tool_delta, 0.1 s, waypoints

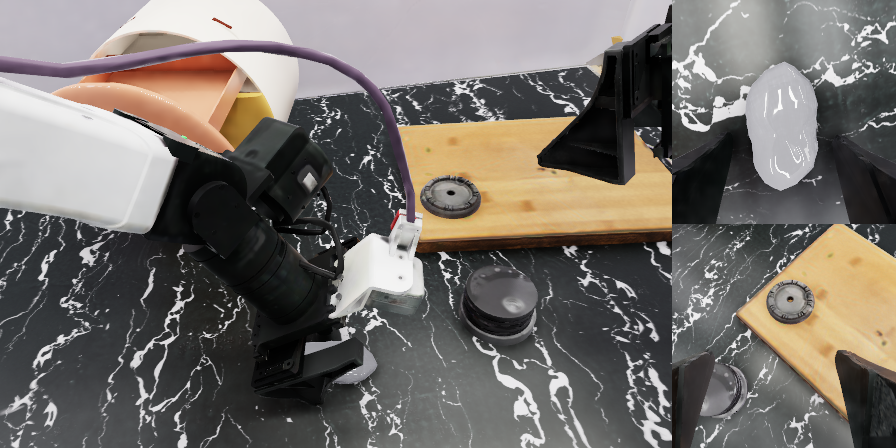R 207 248 381, -66 36 67, 72 3 69, 89. L -38 415 257, 53 85 -4, -6 -1 -100, 74. Camera 433, -4 68 73, 100 6 0

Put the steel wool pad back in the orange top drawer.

R507506497496500499501 L501498501500498501499
